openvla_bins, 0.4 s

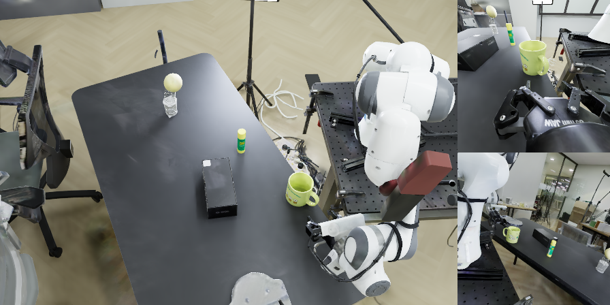R 307 212 1307, -23 -42 88, 97 -19 16, 78. Camera 1206, 0 -61 -79

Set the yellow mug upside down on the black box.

128 128 128 129 129 129 237
